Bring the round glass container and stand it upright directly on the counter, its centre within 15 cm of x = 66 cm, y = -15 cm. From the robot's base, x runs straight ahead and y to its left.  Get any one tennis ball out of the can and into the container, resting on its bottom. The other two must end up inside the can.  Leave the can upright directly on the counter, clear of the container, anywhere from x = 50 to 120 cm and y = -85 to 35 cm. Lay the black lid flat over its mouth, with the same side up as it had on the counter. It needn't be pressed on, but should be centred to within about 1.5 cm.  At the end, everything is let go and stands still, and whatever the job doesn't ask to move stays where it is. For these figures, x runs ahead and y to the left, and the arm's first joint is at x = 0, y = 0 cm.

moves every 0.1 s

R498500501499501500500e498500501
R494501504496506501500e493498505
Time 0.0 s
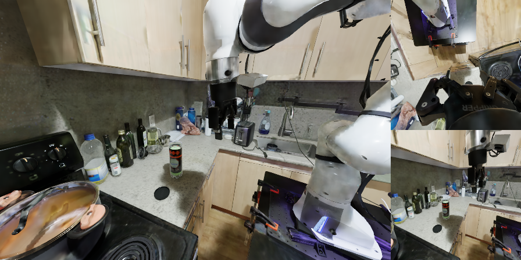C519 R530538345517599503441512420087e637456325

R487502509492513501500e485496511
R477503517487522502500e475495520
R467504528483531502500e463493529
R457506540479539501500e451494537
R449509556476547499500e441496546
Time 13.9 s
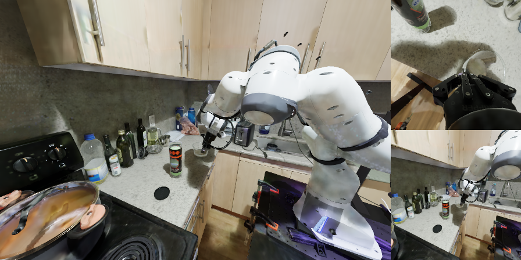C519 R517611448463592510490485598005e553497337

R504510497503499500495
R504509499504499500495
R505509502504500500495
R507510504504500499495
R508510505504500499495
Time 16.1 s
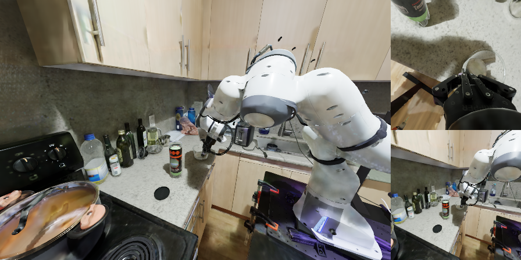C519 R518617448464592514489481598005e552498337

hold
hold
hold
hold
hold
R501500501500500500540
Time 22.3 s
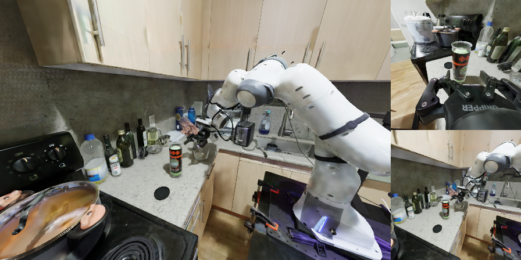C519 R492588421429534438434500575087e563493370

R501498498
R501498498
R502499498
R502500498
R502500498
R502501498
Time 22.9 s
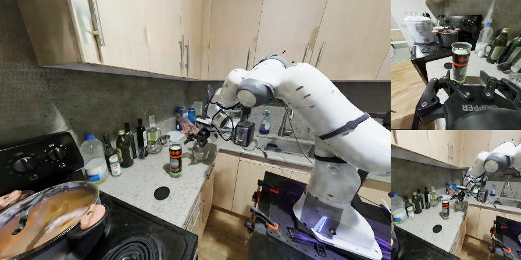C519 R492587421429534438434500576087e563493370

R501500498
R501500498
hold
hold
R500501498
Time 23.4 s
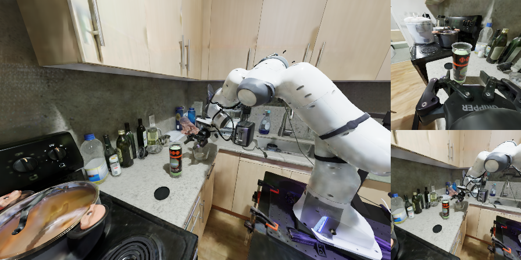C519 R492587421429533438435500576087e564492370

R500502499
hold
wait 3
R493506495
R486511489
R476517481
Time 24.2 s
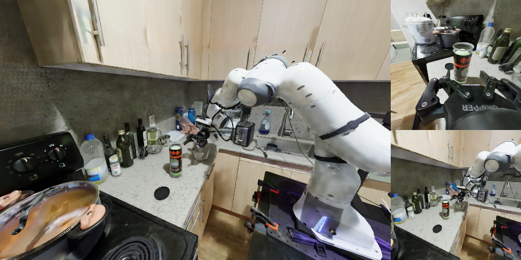C519 R491588419430533437434501575087e563492369

R468521476
R465522476
R467520480
R472519485
R477516491501503500500
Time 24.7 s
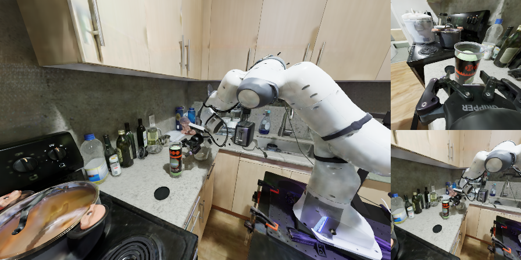C519 R481593408431534436432501574087e560493364

R481514495501503500500
R484513498500503500500
R485512500500503500500
R488511502500504500500
R489511502500503500500
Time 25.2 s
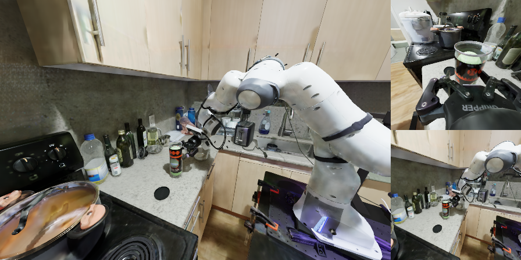C519 R478594405431534436432500574087e559494363

R489511501500503500500
R489511499500503500500
R489511498501503500500
R490511499501503499500
R492510501500503499500
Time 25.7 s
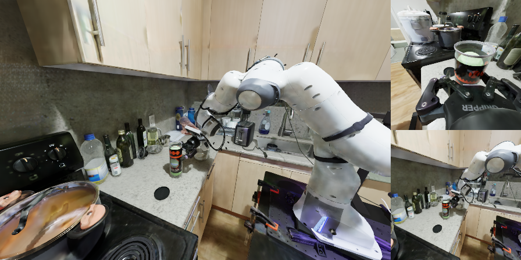C519 R476595403431534436432500574087e559494362

R494509503500503500500
R495508505500503500500
R495508505500503500500
R495508505500503500500
R496508504
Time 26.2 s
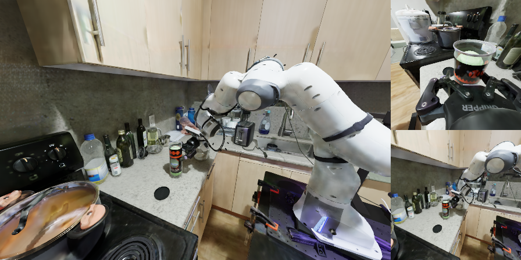C519 R475596403430534438434500575087e558495361

R497506503
R497503502
R498500501
R498498501
R498498501
R498498501
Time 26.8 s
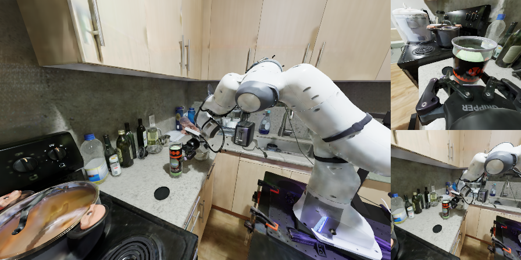C519 R475598403429534438435500576087e558496361

R499498501
hold
hold
hold
hold
R501500500500500499460
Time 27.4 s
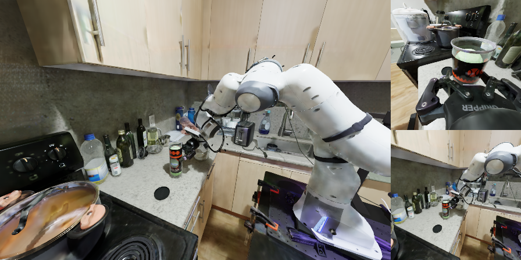C519 R474598404429534438434500576086e558496361

R501500500500500499460
R501500500500500499460
R501500500500500500460
R501500500500500500460
R501500500500500500460
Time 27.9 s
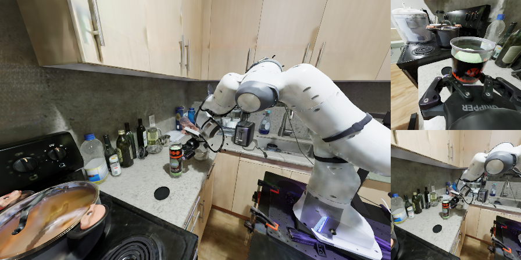C519 R474598404429534439435500576073e558495361

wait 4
R501490500
R501480500
R506466504503500496490
R510453507505501493490
R516454513508503487490
R522459516510504484490
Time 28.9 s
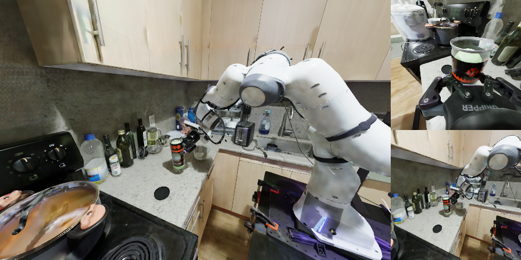C519 R477589409433546442435501576073e560490357

R527468517511505482490
R530476517512505481490
R531480517512505480490
R530482517512505480490
R529482517512505480490
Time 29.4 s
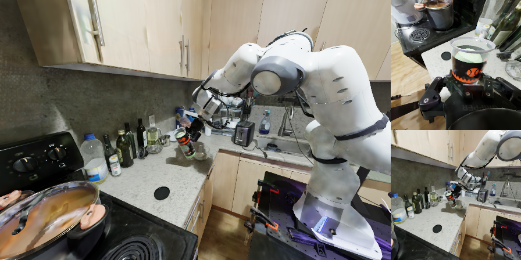C519 R487582420446573457441503581073e565481349

R529483518513505480490
R529484519513505480490
R530484521513504480490
R531488524512504480490
R532491528513504480490
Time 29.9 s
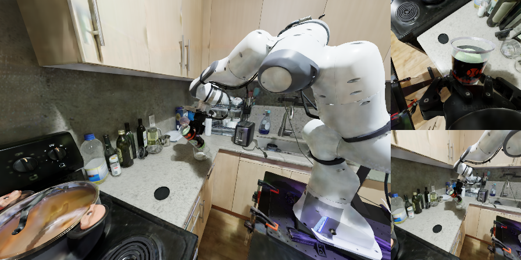C519 R499576430466591475448504585073e567479341

R523495523509503485490
R522500525509502486490
R524504529509502485490
R526505532510501485490
R527508535509501486490
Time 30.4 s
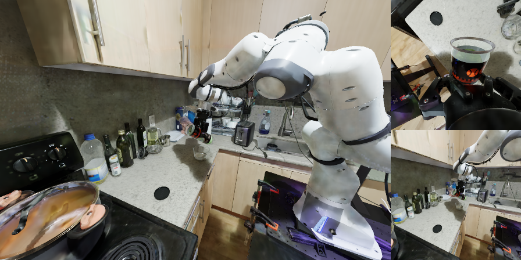C519 R509577440482598488452502588073e563482339

R527511537508501487490
R529513539507501488490
R522511531505500491490
R521512531503500492490
R521515531503499493490
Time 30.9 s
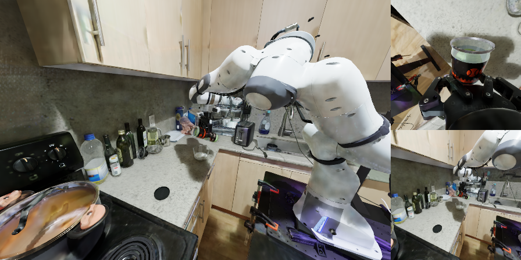C519 R520581452494600497456500590073e559488342

R523518534503499493490
R517516528502498495490
R517520528501497494490
R516523527502496494490
R515524528502495494490
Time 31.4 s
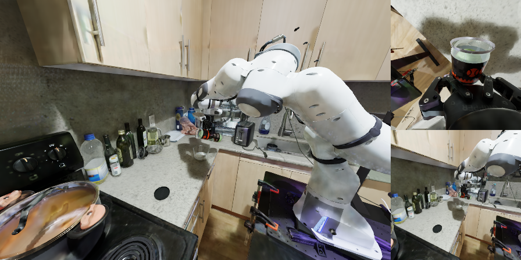C519 R527587461501600501458499591073e556494347

R513522524501495494490
R509522518502495493490
R505521513502496492490
R502520509502496491490
R500518507502496492490
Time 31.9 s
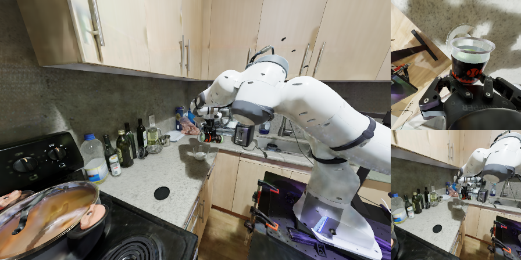C519 R532595467510599506457499590073e552501349

R500515507502497493490
R500513506502498494490
R499511504501498494490
R498511502501498494490
R498511501501498493490
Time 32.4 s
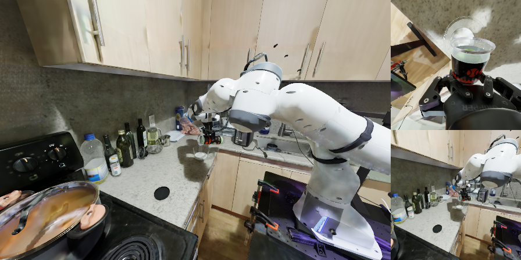C519 R533599469516598509456499590073e550506349

R498510500501499494490
R498507500500499496490
R498505500
R499502501
hold
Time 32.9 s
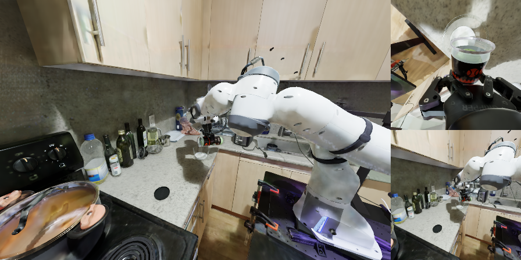C519 R532601469521597511456499590073e549509348

hold
hold
hold
hold
hold
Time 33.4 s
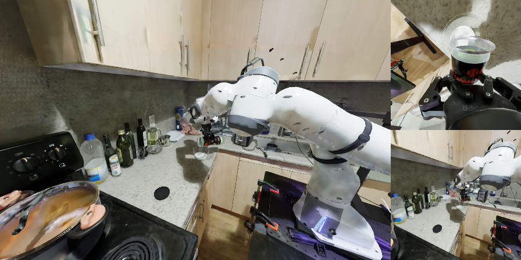C519 R532601470522597511455499589073e549509349

R500501498
R499500497
R499499496
R499499496
R500499496
R500499497
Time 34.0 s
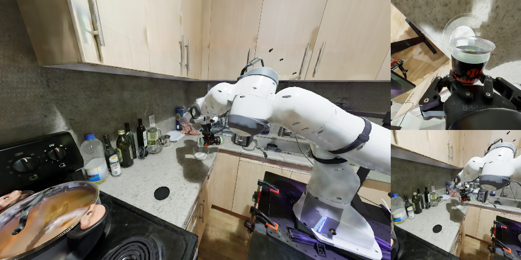C519 R532602470521597511455500589073e549509350

R500499497
R500499498
hold
hold
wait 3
R501504499502499496490
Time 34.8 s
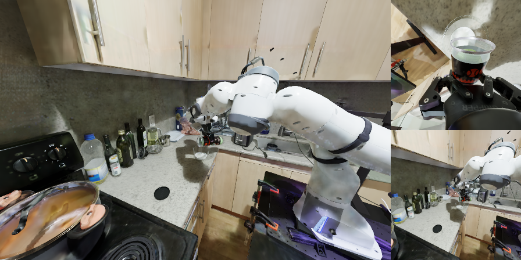C519 R532601469521597510455501589073e549509349

R500507499504500493490
R499508499504500493490
R498508500507501490490
R498508503509501487490
R497506505511501484490
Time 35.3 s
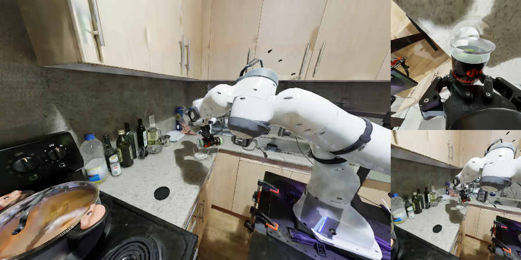C519 R531603467529595512454503589073e548511347

R496505506512501482490
R496504506512501482490
R497502507512501483490
R498500508511501485490
R499499508510501486490
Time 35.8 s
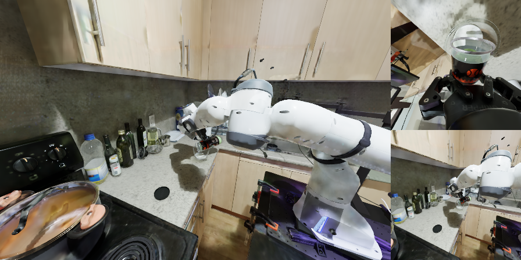C519 R530605466543588520453503588073e546518344

R499498508508502489490
R500497507507502492490
R500497507506501495490
R500497506505501496490
R500498505505501497490
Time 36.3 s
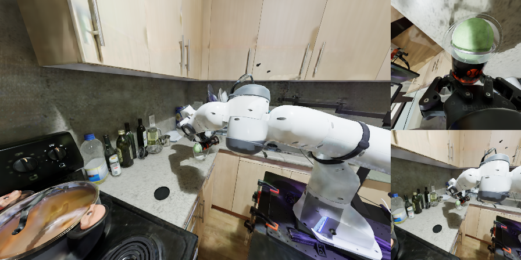C519 R530605467549584523454502589073e545523344

R499498505504501497490
R499500503504501497490
R499501502503500498490
R499502501
hold
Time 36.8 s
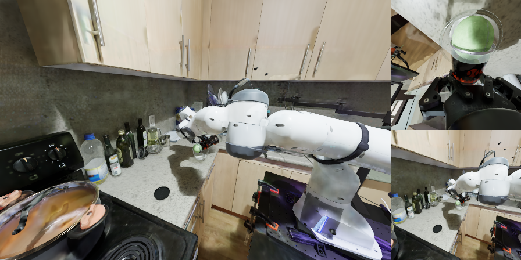C519 R530604468552581526454500589073e544526343

hold
hold
hold
hold
hold
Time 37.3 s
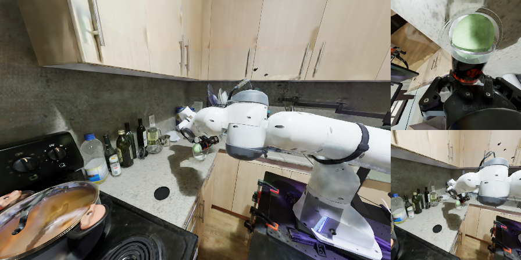C519 R530604468552581527455499589073e544526343

hold
hold
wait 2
R502498502496500507490
R504496505493500512490
R507496506490500518490
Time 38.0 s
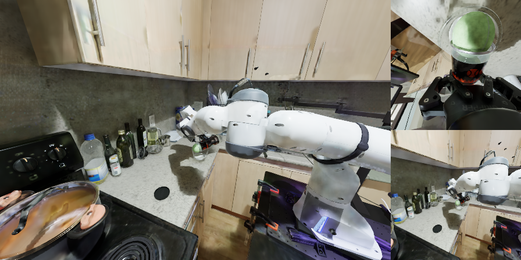C519 R530605468547585524456500590073e545524344

R507495506489499522490
R511497506489499522490
R514500505490499520490
R517505505491498518490
R518509506492498518490
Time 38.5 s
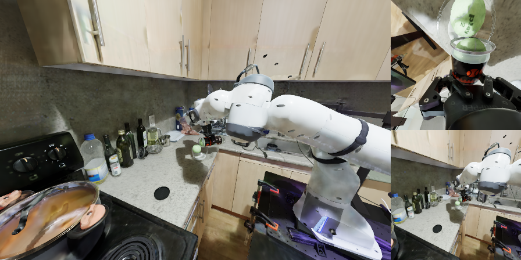C519 R536603472527596512456501590073e548514351

R519511507491498520490
R520511507490499523490
R511503490491499521490
R501494473493498518490
R493491467495498512490
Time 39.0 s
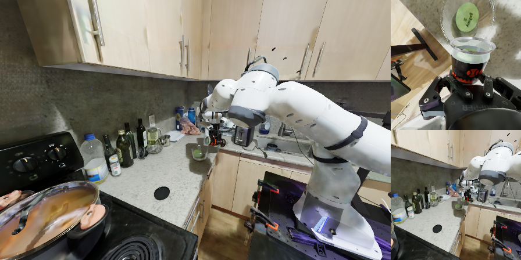C519 R542604473505600501456501590073e552504358

R486490456496498511490
R486491450496498510490
R488491447495498511490
R495492458497499508490
R496490459496499510490
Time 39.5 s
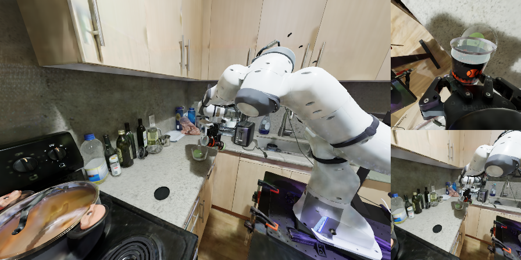C519 R536601459494600494453502588073e556494350

R495489458496499511490
R492488454495499513490
R494490461496500510490
R491490460495500511490
R488490459494500513490
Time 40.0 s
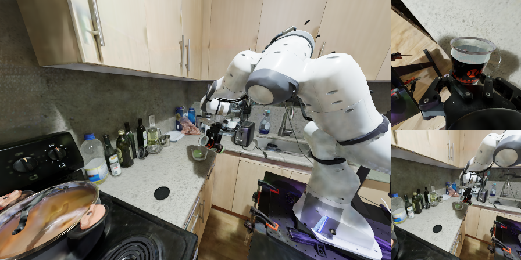C519 R531597444480597487452502588073e562485344

R485490456492499515490
R491492466494499512490
R487491465493499513490
R483491463491499515490
R482492464491499515490
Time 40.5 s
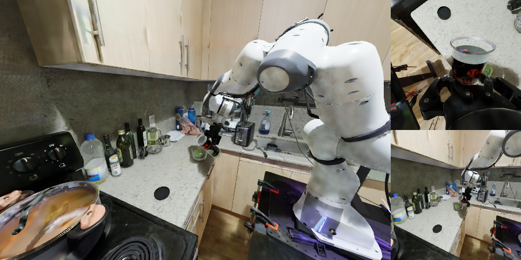C519 R524594432465591478450502587073e568478343

R476493464490499517490
R472494464489499519490
R477497471491499516490
R475498474490499517490
R471499476489499519490
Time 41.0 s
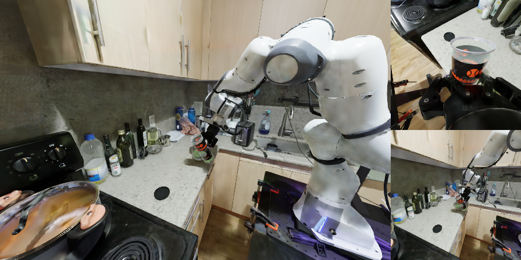C519 R512591421447578467448501585073e572474346

R479500483491500515490
R476501485490499516490
R470501485489499517490
R464501484488499519490
R466505486488499518490
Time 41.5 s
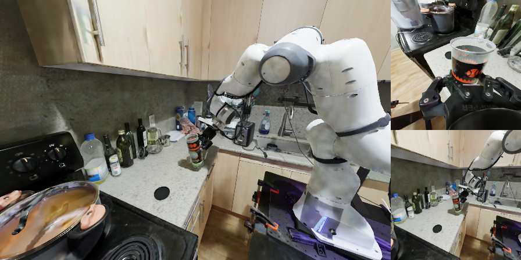C519 R499589414430556456446500584073e571476352

R473509490490499514490
R480518493492499510490
R485523496494499506490
R489526496495499504490
R492527497496499502490
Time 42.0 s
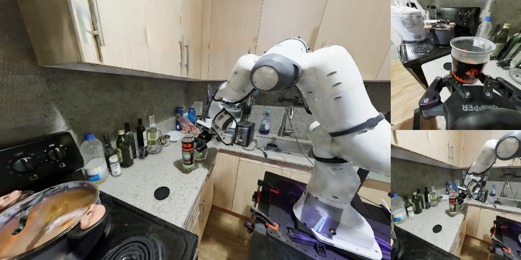C519 R491588410423541451445498584073e568480357

R494526498496499502490
R497523499497500500490
R500524500
R503525500
R504526500498500497490
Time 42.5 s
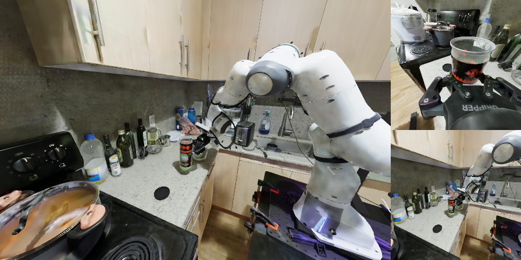C519 R488592410422537450445498583073e565484359

R505525500498500497490
R505523501498500497490
R505521501499500497490
R505519500499500497490
R505518500498500497490
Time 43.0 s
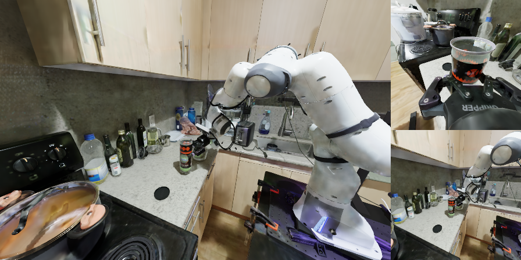C519 R488593410422537449445498583073e564485360

R505518500498501497490
R504517500498501497490
R503512500
R501506500
hold
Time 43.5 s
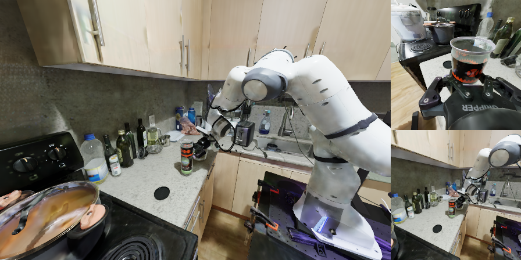C519 R489598410423537449445500583073e563488361

hold
hold
R500501500500500499514
R500501500500500499514
R500501500500500499514
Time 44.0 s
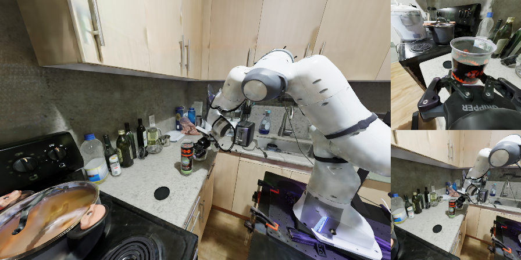C519 R489598410423537449445500583079e563488361

R500501500500500499508
hold
hold
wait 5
R508497505
R516493509
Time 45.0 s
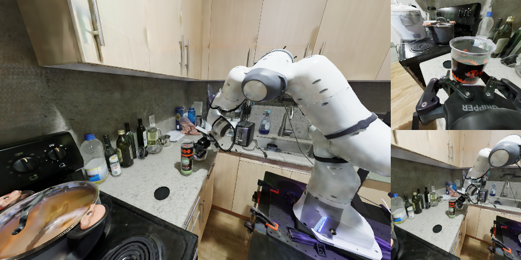C519 R490598410423538449445501584087e563488361

R527487517
R535480522
R532478519
R530462516502498500500
R528448514504496498500
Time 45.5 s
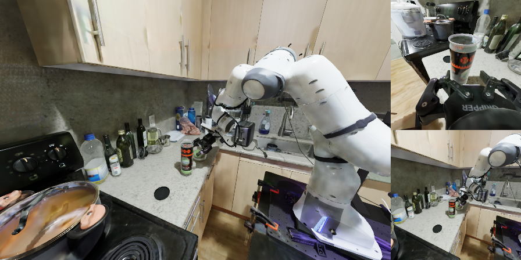C519 R500595419425543450445500583087e566485363

R509433502509494493500
R489423491512493489500
R472425480516492486500
R464432472517491485500
R464446468517491484500
